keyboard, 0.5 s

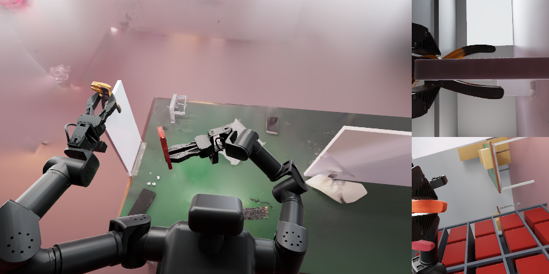R -125 822 469, -94 1 -33, 32 -24 -92, 19. L -372 686 660, 13 -2 99, -99 -3 13, 45. Camera 1222, 2 82 57, 100 -3 0

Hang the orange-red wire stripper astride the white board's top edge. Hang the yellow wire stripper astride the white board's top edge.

R> x19 L> f1 s1 z36
